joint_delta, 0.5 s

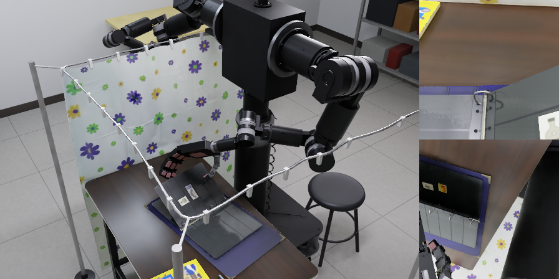R joints 126 -34 48 78 -88 135 151, 171 -556 351, -1 -2 -100, -66 75 -1, 117, tips -37 85 167, 69 210 227, 65 238 202, 64 257 169. L joints 80 101 125 84 152 43 81, 348 46 174, -21 -21 -96, -94 31 14, 117, tips -31 -93 163, 61 -218 211, 48 -243 186, 44 -261 153. Camera 1128 1295 1386, -46 -68 -56, -83 56 0

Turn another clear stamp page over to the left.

Rt500500500i499500500m501500500r500500500 L476493499548518581437500t500500500i499500500m500500500r500500500
